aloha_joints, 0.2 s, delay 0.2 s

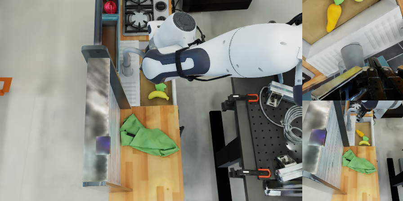R joints 1 57 -21 -94 64 161 -38, 676 -260 160, 35 -7 -93, 47 88 11, 0. Camera 643 230 1148, 0 -33 -94, -100 -1 0
[0.013, 0.997, -0.372, -1.646, 1.124, 2.815, -0.657, 0.00]

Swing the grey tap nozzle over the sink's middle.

[-0.165, 0.951, -0.256, -1.649, 1.318, 2.780, -0.764, 0.00]
